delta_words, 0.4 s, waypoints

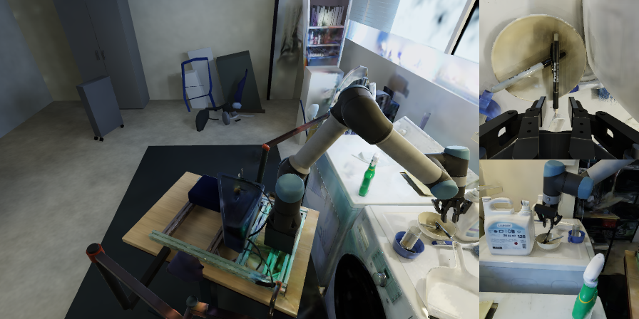R 874 810 693, 11 92 -36, 96 -19 -19, 29. Camera 1009, 0 59 81, 100 0 0

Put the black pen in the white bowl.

R left 2 up 50 away 10 tipright 1 open 56
